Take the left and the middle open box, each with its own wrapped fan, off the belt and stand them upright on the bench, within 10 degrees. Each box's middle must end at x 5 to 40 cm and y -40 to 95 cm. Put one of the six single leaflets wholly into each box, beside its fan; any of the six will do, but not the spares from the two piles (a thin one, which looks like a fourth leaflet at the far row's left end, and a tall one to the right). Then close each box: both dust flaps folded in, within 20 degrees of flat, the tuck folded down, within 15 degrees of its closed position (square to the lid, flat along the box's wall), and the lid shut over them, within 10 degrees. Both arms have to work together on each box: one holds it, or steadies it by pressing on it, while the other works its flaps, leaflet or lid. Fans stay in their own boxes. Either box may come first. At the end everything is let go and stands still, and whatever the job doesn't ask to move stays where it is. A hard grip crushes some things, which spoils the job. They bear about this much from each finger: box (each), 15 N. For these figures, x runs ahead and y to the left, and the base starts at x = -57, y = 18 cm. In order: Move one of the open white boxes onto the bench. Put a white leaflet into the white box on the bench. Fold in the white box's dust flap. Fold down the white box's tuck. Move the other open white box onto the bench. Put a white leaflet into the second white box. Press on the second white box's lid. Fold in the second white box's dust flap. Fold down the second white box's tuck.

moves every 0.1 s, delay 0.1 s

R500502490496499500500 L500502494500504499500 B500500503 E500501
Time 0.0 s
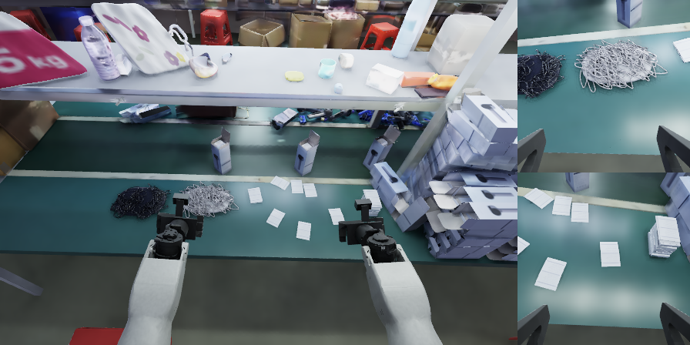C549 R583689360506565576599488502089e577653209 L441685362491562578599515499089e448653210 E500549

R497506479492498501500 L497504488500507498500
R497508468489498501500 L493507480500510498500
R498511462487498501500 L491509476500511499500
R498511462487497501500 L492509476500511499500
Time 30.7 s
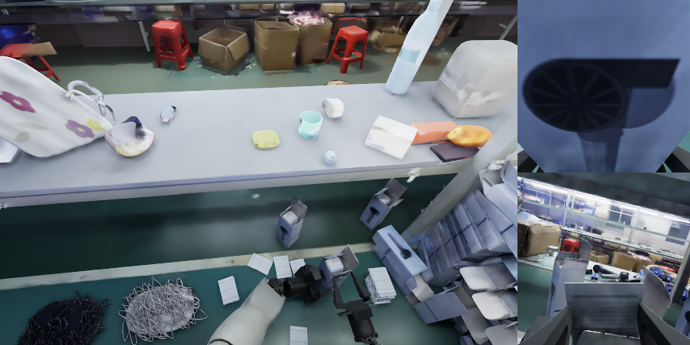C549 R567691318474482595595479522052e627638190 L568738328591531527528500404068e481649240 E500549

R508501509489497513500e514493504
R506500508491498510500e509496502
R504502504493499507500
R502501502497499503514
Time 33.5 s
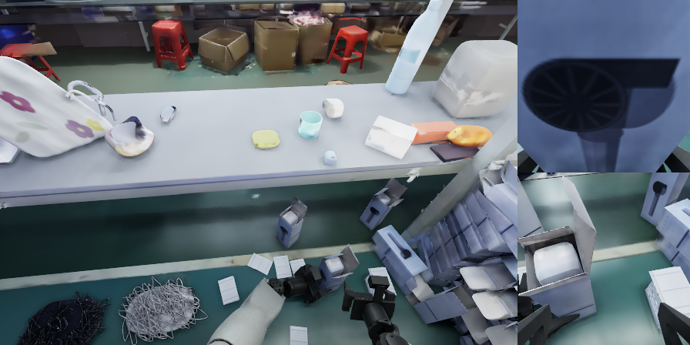C549 R582697314506553585600500493086e637629184 L568738328591531527528500404068e481649240 E500549

R498503498
R499503498
R498502499
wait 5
R498502504
R496502509
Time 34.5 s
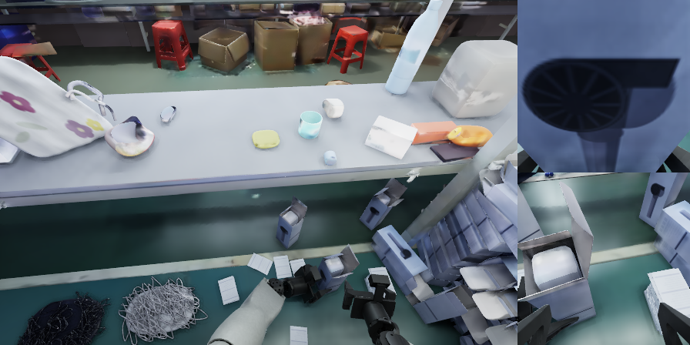C549 R581697313506553584600500493086e635631184 L568738328591531527528500404068e481649240 E500549

R493503516
R491502524501499500500
R491501527
R491500527
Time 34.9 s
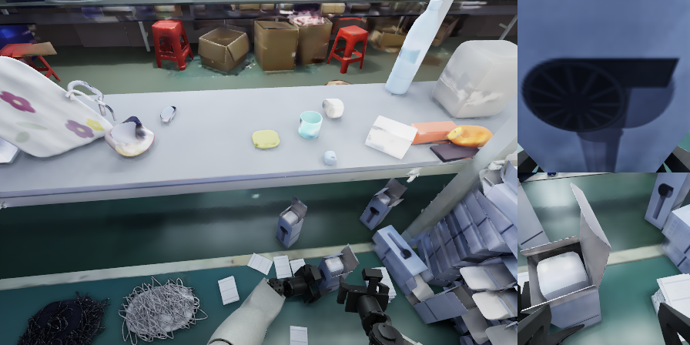C549 R577698320505554584600500494086e633634188 L568738328591531527529500404068e481649240 E500549

R493493525
R493488522
R495486521e491509510
R495485522e490509510
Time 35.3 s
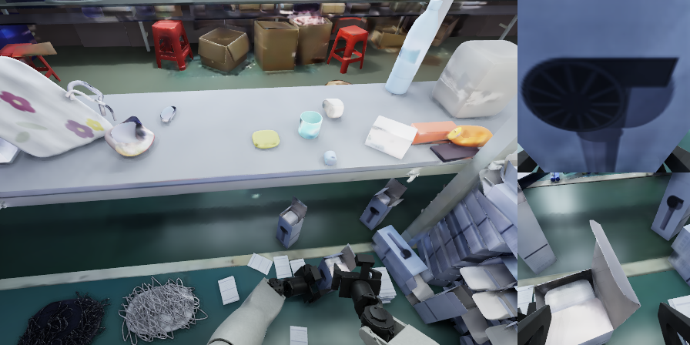C549 R574696328504554584600500495086e629637193 L568738328591531527529500404068e481649240 E500549

R494497515
R497506511
R501514503
R503517498
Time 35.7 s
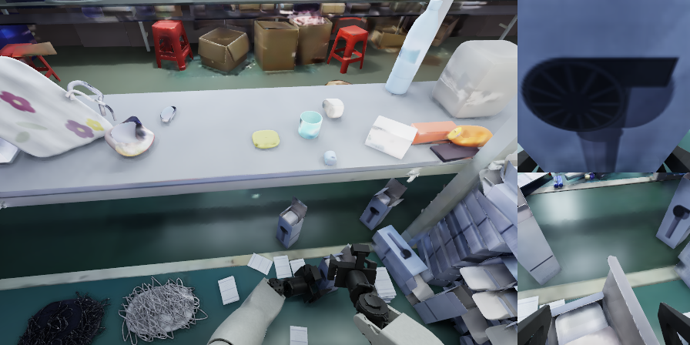C549 R573694333504552586600501495086e626640196 L568738328591531527529500404068e481649240 E500549

R504519492
R505521489
R505522488497500499500
R505523487496500498500
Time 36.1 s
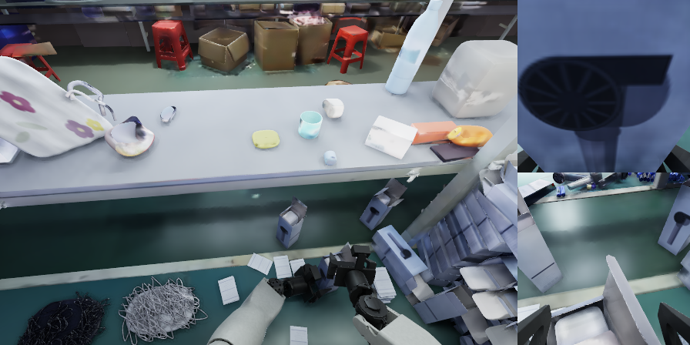C549 R573694333503548588600503495086e626640195 L568738328591531527529500404068e481649240 E500549

R502517487495498498500
R499510487494496498500
R491501487494491499500
R484489489497488500500
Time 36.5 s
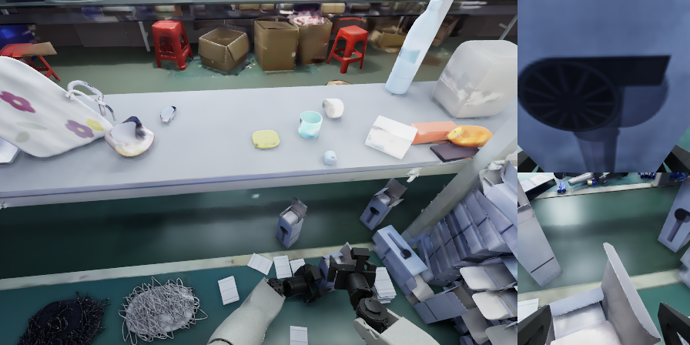C549 R571697329499553585600501501086e628639195 L567738328591531527528501404068e481649240 E500549

R480483494500488499500e512494499
R476487495501488499500e508497502
R475498493500489500500
R474505491500489500500
